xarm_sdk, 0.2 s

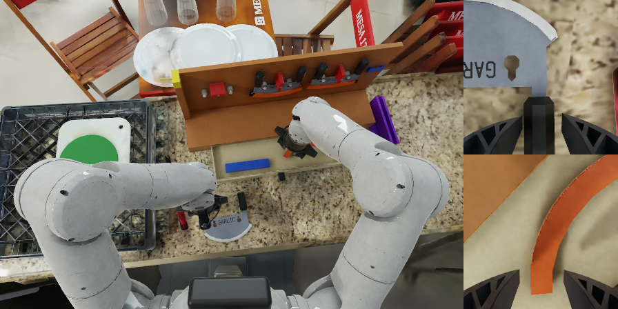R 441 -203 41, 0 0 -100, -59 -80 0, 35. L 245 77 30, -11 -1 -99, -19 98 1, 41. Camera 137 4 974, 30 -1 -95, 0 -100 1
right.set_servo_cartesian([440.9, -203.2, 40.6, -179.9, -0.1, -36.4])
right.set_gripper_position(331)
left.set_servo_cartesian([245.2, 77.0, 30.0, 179.5, -6.5, -169.1])
left.set_gripper_position(391)

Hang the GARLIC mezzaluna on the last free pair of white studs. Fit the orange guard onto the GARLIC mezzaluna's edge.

right.set_servo_cartesian([440.4, -204.4, 28.0, -180.1, -0.1, -36.5])
right.set_gripper_position(342)
left.set_servo_cartesian([242.2, 75.7, 17.6, 179.7, -6.9, -168.9])
left.set_gripper_position(398)
